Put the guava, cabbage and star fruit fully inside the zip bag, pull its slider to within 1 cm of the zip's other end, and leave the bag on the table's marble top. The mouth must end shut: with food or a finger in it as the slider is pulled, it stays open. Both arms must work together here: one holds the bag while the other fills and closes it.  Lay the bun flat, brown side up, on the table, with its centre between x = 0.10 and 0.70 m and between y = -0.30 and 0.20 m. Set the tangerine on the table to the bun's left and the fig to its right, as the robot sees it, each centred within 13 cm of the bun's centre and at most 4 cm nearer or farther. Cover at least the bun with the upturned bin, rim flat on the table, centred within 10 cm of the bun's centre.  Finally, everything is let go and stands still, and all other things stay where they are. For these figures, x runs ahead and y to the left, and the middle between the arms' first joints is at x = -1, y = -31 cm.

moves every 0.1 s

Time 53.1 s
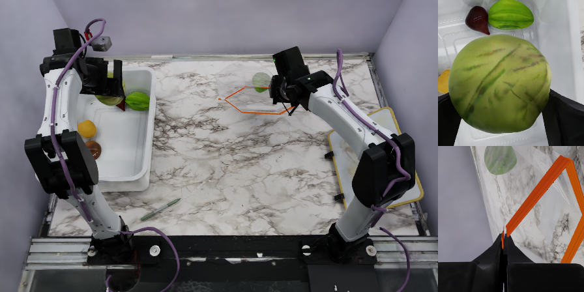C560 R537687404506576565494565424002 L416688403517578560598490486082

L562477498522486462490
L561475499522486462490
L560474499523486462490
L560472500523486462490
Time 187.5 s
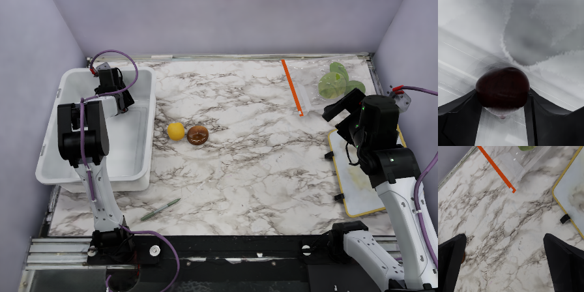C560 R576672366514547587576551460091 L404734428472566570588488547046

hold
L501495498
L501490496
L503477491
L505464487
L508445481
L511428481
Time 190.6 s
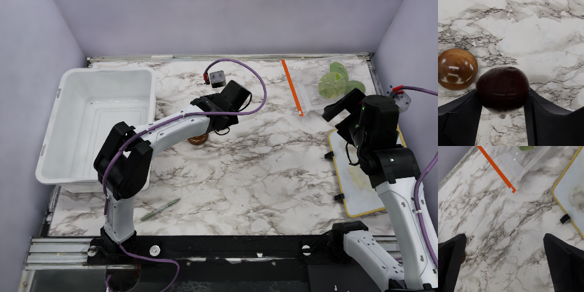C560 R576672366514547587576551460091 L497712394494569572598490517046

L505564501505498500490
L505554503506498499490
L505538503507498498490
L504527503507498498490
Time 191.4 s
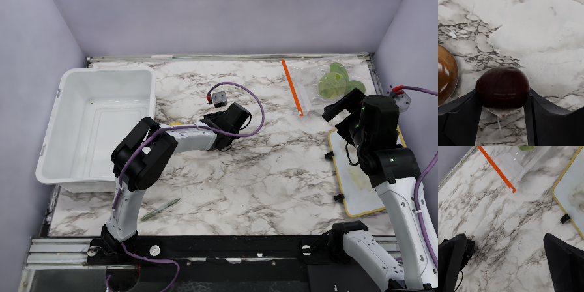C560 R576672366514547587576551460091 L499733395496567574598486517046

L496507495502499503520
L495507494502499504520
L494507493501499504517
L494507493501499504500
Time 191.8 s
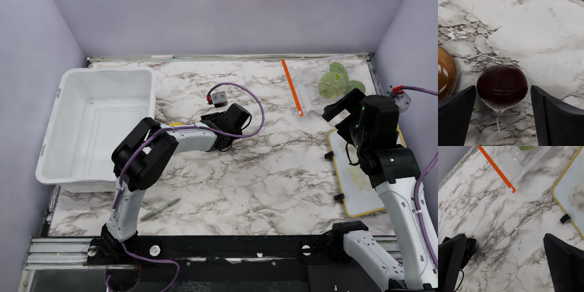C560 R576672366514547587576551460091 L499733395495566575598487518064

L495506494501499503500
L497503497
hold
hold
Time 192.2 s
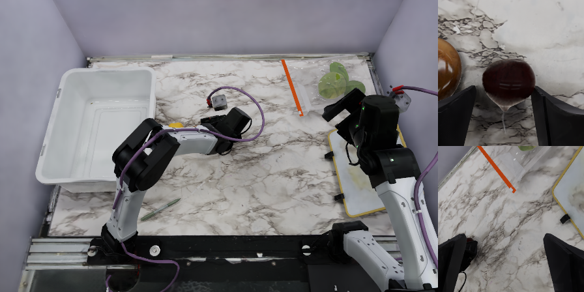C560 R576672366514547587576551460091 L498734394493565576598489518064

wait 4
L500497497
L500493496
L501482493
L501469491
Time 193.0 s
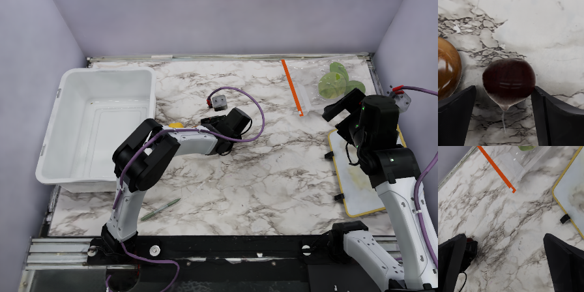C560 R576672366514547587576551460091 L498735393493566575598490518064

L501449490
L501428493
L499416498503500502500
L496414500503501505500
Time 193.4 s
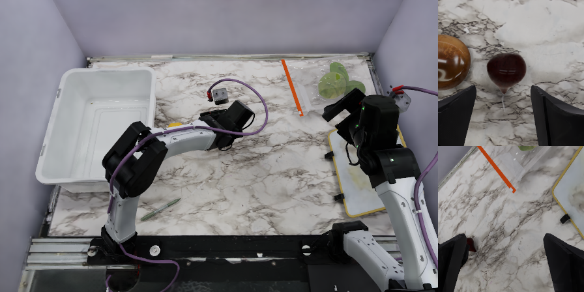C560 R576672366514547587576551460091 L499720391493565575598490518064

L486431496502503514500
L476450491500504523500
L466467487499506532492
L462475487499507537492
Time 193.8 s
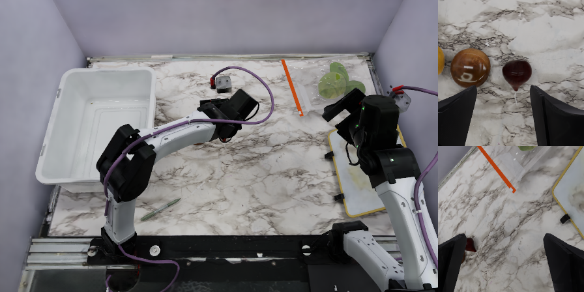C560 R576672366514547587576551460091 L495709390484563576599508515060

L459476489501508539490
L459475491502508540495
L458475492502508541492
L456477490502508542495
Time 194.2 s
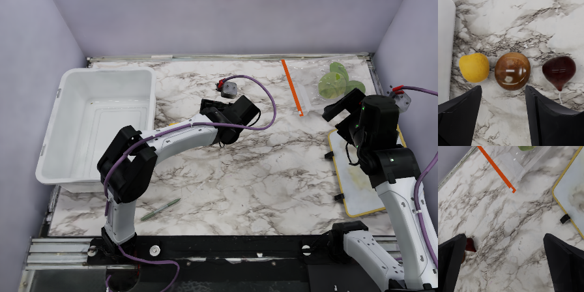C560 R576672366514547587576551460091 L485707388469554578591542507050

L456477490502508543492
L457475491503508542495
L461472493504509541493
L464471495505509539500
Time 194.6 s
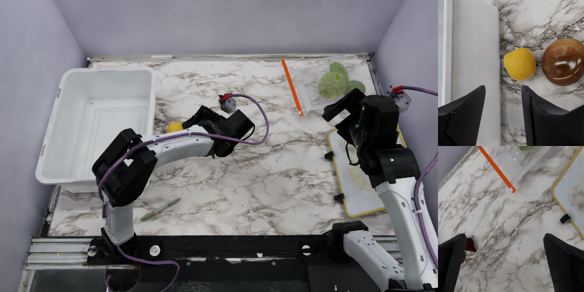C560 R576672366514547587576551460091 L475707385458542581570571499043

L466471496505508539493
L468471499506508538495
L469476503506508538493
L469479507507508537500
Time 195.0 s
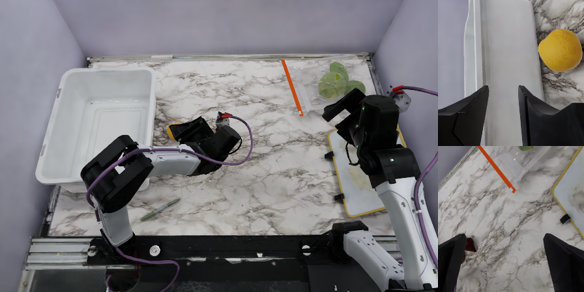C560 R576672366514547587576551460091 L464707382455524586536593493036

L474480513507507532494
L474482517508505529500
L476487517507504525500
L479492514506504523500
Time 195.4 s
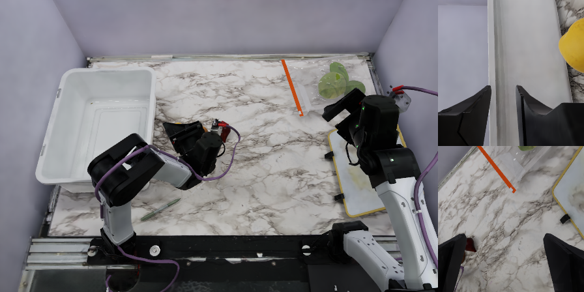C560 R576672366514547587576551460091 L457708384455509589508599494030

L486489511505504515500
L495483510506504507500
L503479509507504501500
L504483508505504499500
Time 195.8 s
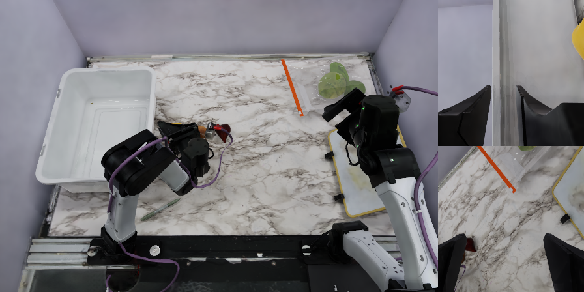C560 R576672366514547587576551460091 L453706385454502589498600497030

L504489507503504500500
L503493507501504500500
L503495507501503500500
L502497505
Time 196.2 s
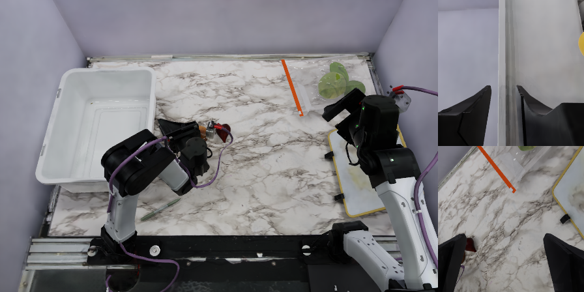C560 R576672366514547587576551460091 L454705386457501590497600498030

L502497503
L502497502
L501498501
L501498501
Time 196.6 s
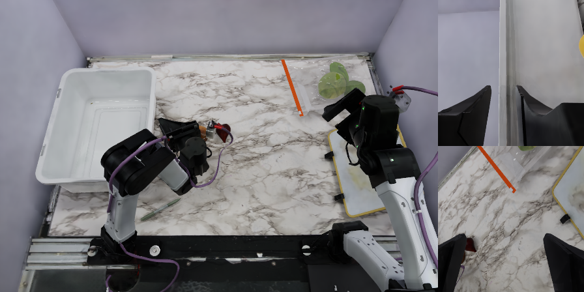C560 R576672366514547587576551460091 L454705386458501591497600498030

L501498501
L500498501
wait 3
L495499502
L491499504
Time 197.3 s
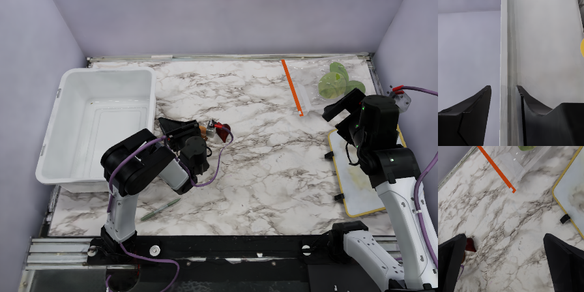C560 R576672366514547587576551460091 L454704387457500590497600498030

L484499508
L479499510
L480500510
L482501508
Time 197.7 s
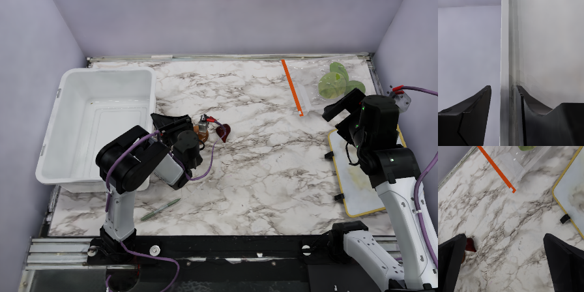C560 R576672366514547587576551460091 L447704390455500589498600499030

L490502504499503500500
L495503500499504500500
L498502498500503500470
L498503497499502500470
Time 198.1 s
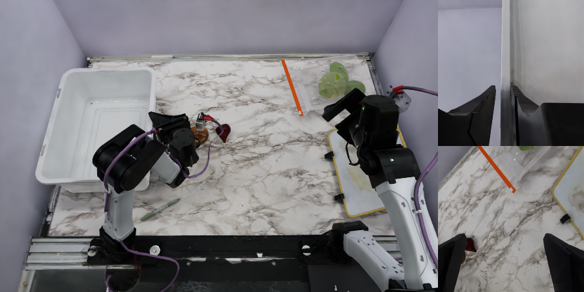C560 R576672366514547587576551460091 L446703392456500590498600499015

L498504496499501500480
L498503496499501500491
L498503496499501500491
L498502497500501500491
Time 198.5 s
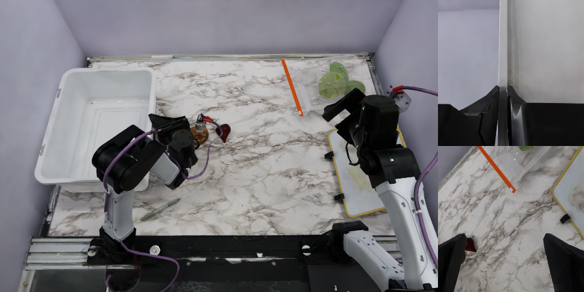C560 R576672366514547587576551460091 L446704391458501591498600499010

L498501498
hold
hold
hold
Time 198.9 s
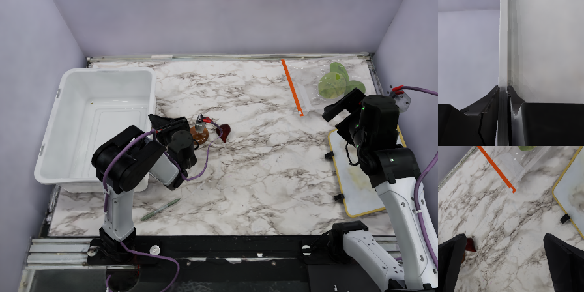C560 R576672366514547587576551460091 L446704391458500591499600499010

hold
L499497500499499499491
L499493500499499498491
L499483500499499494491
L500474500500499491491
L500462500500500487491
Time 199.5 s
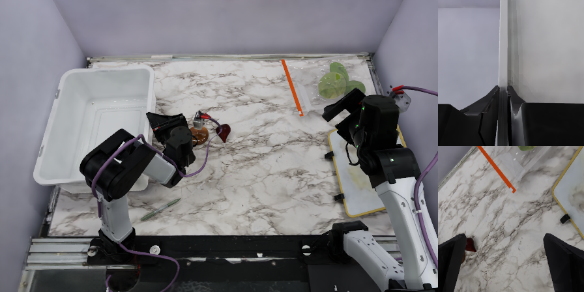C560 R576672366514547587576551460091 L445701391458502591504600499010

L501455502500500484491
L499450504499500481491
L497447506499500479491
L492449505499501477491
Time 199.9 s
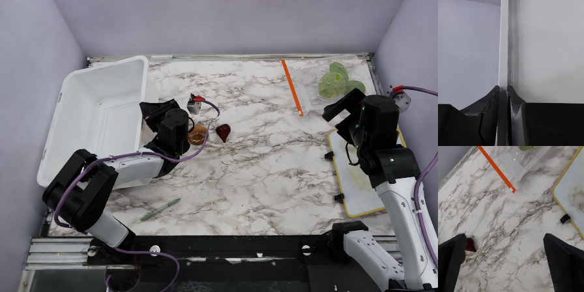C560 R576672366514547587576551460091 L443685390459510591525597501010

L487451503499501476491
L481455501499501476491
L479456501499501476491
L477460501499502477491
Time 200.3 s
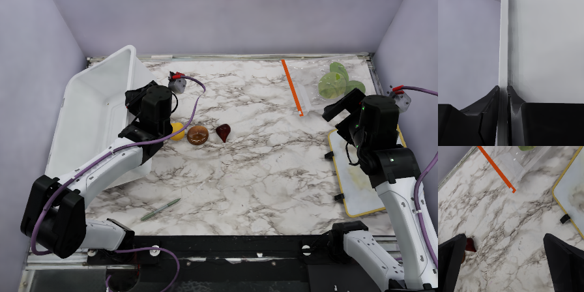C560 R576672366514547587576551460091 L436674391460518590545589502010

L477463501499503477491
L477466500500504478491
L478468500500505478491
L479470501501506479491
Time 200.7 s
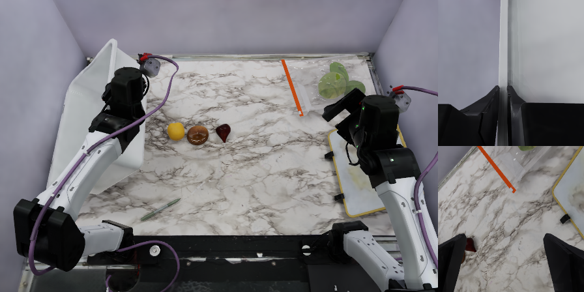C560 R576672366514547587576551460091 L423665390463528588565576503010

L481471502501506480491
L484471502502507481491
L488469502502507481491
L494463502503507482491
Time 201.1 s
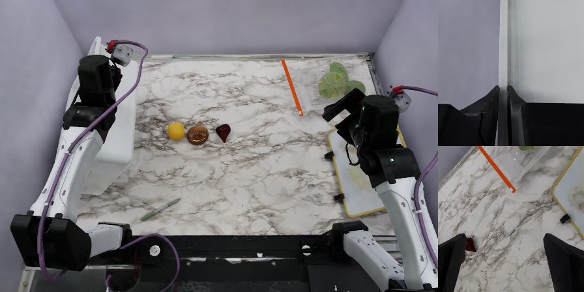C560 R576672366514547587576551460091 L413660390467536587577563503010

L498456503504507482491
L503446506505507484491
L505436509507506485491
L506433509509504488491
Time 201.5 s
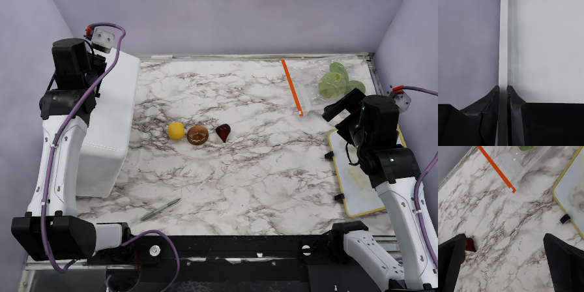C560 R576672366514547587576551460091 L411654389476545586586551498010

L507432508511503489491
L506441507511502492491
L505451506510502494491
L504462507510502497491
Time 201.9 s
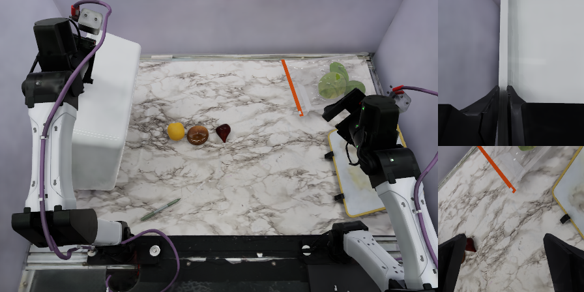C560 R576672366514547587576551460091 L412643389481547586591542498010

L503468507510501498491
L502469508511501500491
L502466510512501500491
L502464511514501501491
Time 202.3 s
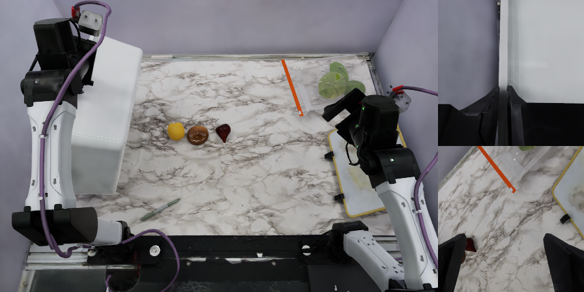C560 R576672366514547587576551460091 L412644388481550585591541496010

L501462512514501501491
L501464511514501501491
L501467510513501501491
L501477509510501500491
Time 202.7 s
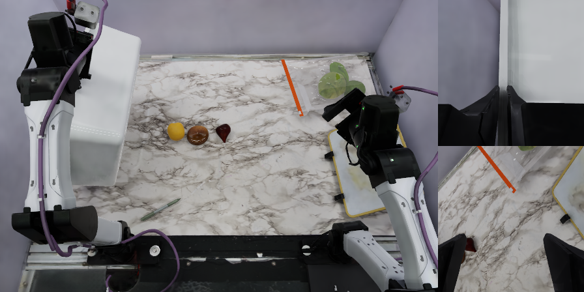C560 R576672366514547587576551460091 L413638390482543588591541499010

L501486506507500500491
L500493504504500500491
L500496502
hold
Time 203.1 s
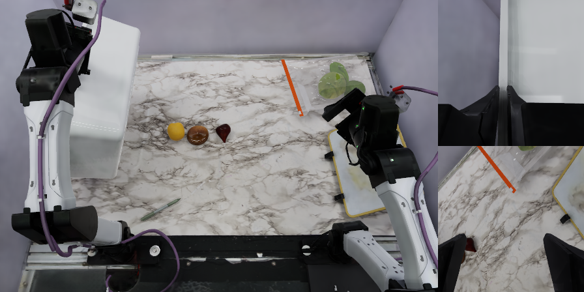C560 R576672366514547587576551460091 L413635391482539590591541500010

hold
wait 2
L504500502
L507499504500500498491
L515497509500499496491
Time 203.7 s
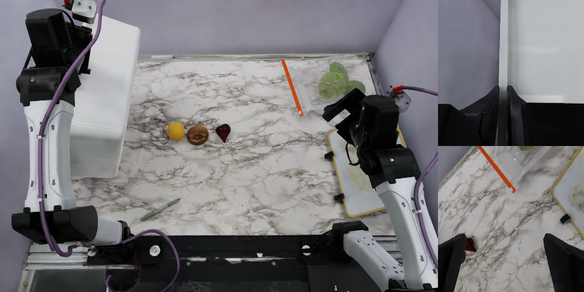C560 R576672366514547587576551460091 L413635391482539590591540501010

L523495514500499493491
L534494519500499491491
L539495520498498488491
L545498516497497487491
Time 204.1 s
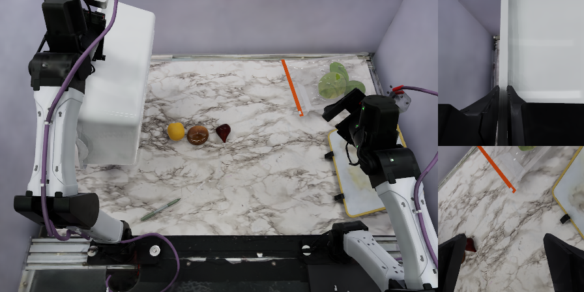C560 R576672366514547587576551460091 L422631398486537592594535500010

L546501512496496487491
L548506505495496489491
L549508499495496490491
L550509495495495491491
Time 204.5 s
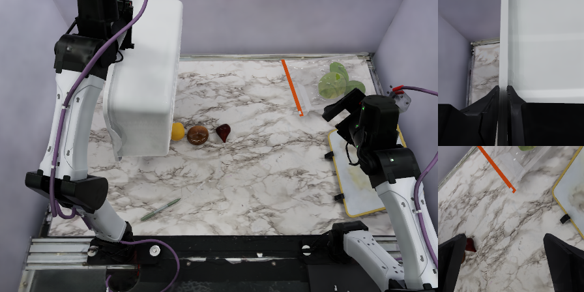C560 R576672366514547587576551460091 L441629403493538592597523498010

L551509493495495492491
L551508492496495493491
L550508492496495493491
L548510489496496494491
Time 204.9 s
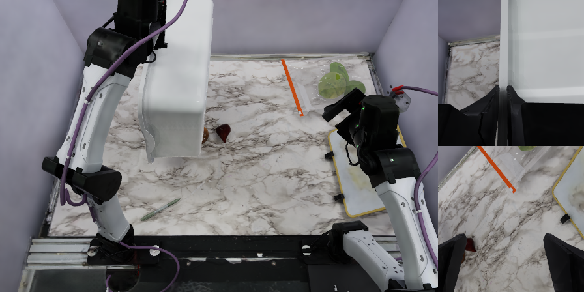C560 R576672366514547587576551460091 L461629403498539592599516495010

L546510487496497494491
L544511482496499496491
L543511479496501496491
L543511475496503497491
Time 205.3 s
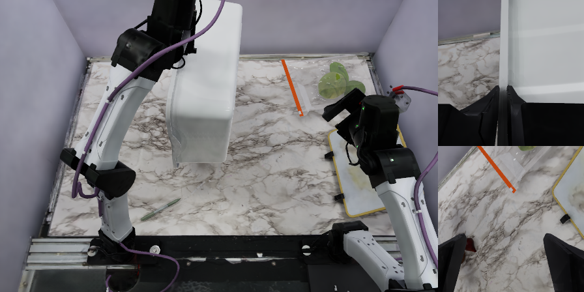C560 R576672366514547587576551460091 L478631399505540591599511490010

L542511473497505498491
L542511473497506499491
L542511474497506499491
L544513475497507499491
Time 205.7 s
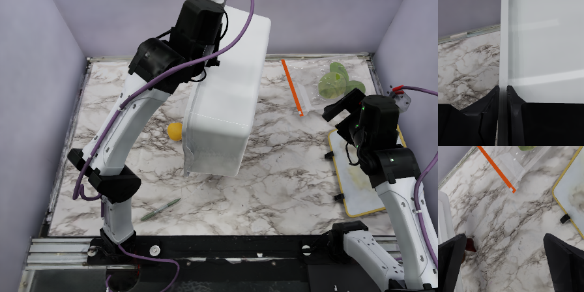C560 R576672366514547587576551460091 L493631390516541590597509478010

L546515476497507499491
L546514478497506499491
L545513480498505498491
L538513488499502497491
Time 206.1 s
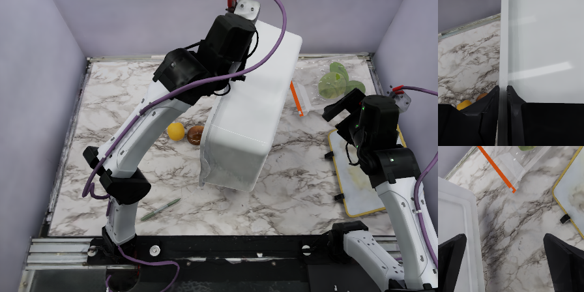C560 R576672366514547587576551460091 L508635384526542587594508468010

L530515493499499497491
L519517505500493497491
L514522515500489497491
L508528524500484497491
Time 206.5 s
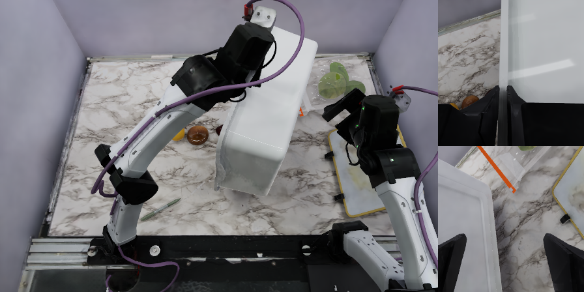C560 R576672366514547587576551460091 L517639383528542586594504467010

L504533528499482498491
L500533528499482498491
L496530527499482498491
L491524526499483497491
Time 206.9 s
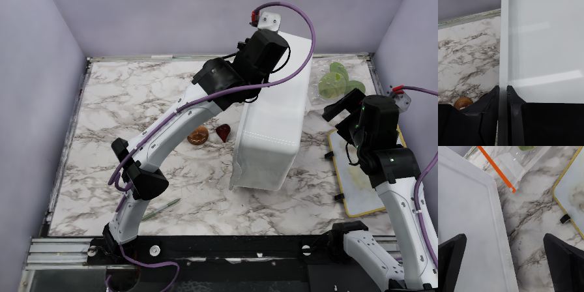C560 R576672366514547587576551460091 L521647389520543588597503476010

L487518524500483497491
L485514522501484497491
L485509520502485496491
L485505519502485495491
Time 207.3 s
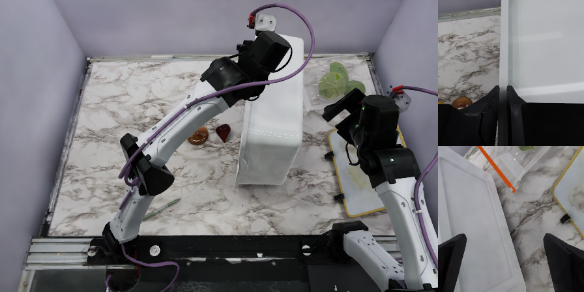C560 R576672366514547587576551460091 L519654396511544589599502487010

L486505519502485495491
L487507518502486496491
L486508515501487497491
L485506510501489499491
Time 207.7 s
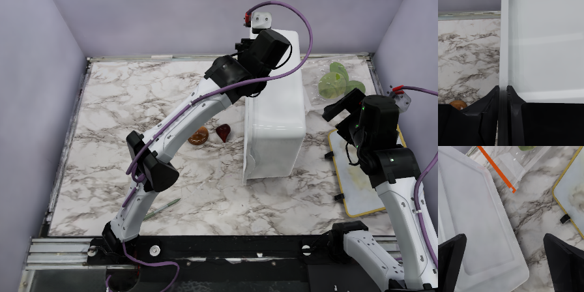C560 R576672366514547587576551460091 L519657401506543590600499494010

L486502507501490499491
L487499505501491499491
L488497503501492499491
L487497501501493499491
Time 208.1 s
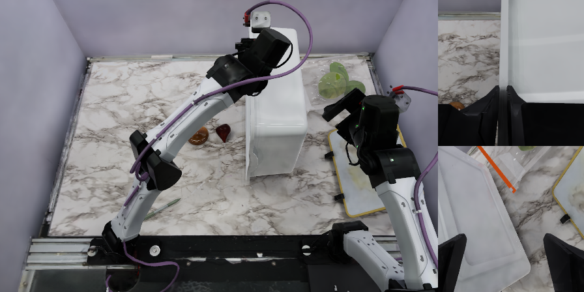C560 R576672366514547587576551460091 L519658402504542591600497497010

L486498499500493500491
L485499499500493501491
L486499499500494501491
L488498499500495501491
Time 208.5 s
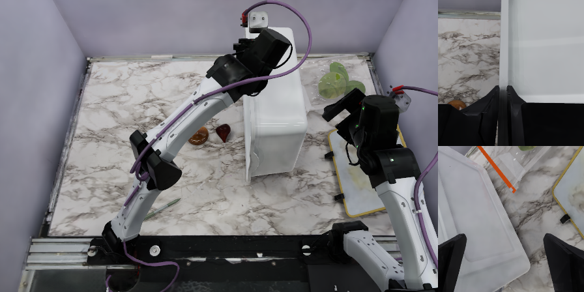C560 R576672366514547587576551460091 L517658403500542591600497501010

L492497499
L496497498
L499497498
L501496498
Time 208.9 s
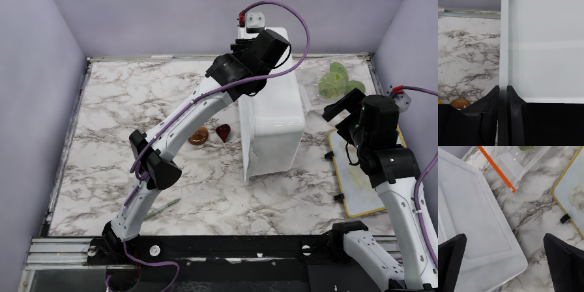C560 R576672366514547587576551460091 L515658403497543590600498504010

L502496498
L502496498
L492498498501501496491
L482501498501501492491
L460507497501501484491
L444512499501502478491
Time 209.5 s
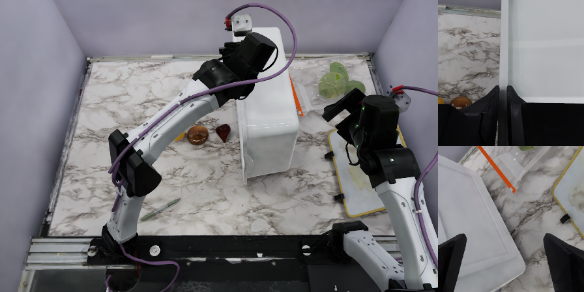C560 R576672366514547587576551460091 L509659401498542591600493505010

L436520502503503473491
L436526504503504472491
L446533506505506471491
L454539506505509471491
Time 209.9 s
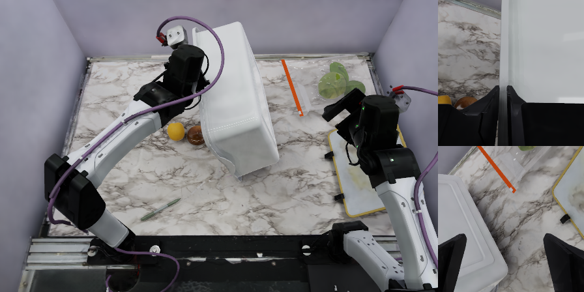C560 R576672366514547587576551460091 L479664399505537593592463510010

L460545506505511471491
L464550506504512472491
L470554505503515473491
L475556503502517474491
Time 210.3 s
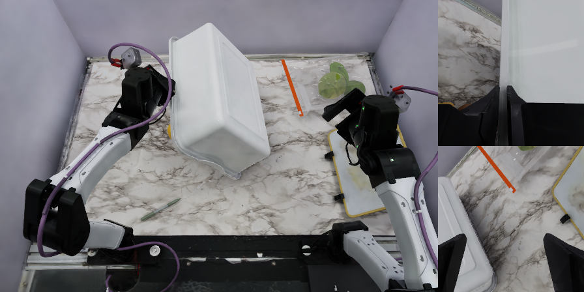C560 R576672366514547587576551460091 L461673400512529595580441508010

L482558500501519475491
L486558497500520477491
L492557496499520478491
L496556496499521479491
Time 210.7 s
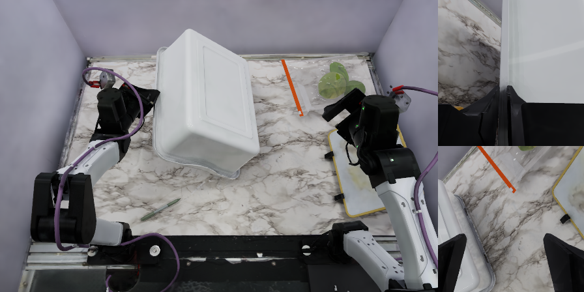C560 R576672366514547587576551460091 L446689402522521595561421503010

L500555493499521481491
L501555490499521482491
L504553488499521483491
L506552486499521483491
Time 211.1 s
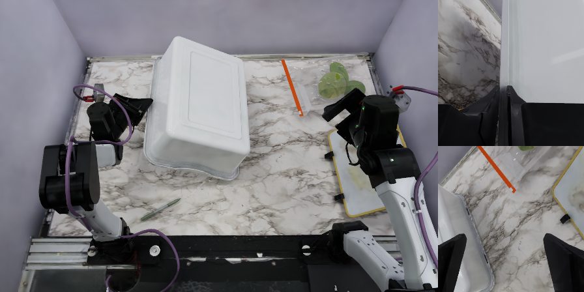C560 R576672366514547587576551460091 L439702404530515594545411500010

L509550484498521484491
L511549482497520485491
L512547480496520487491
L513547480494520488491
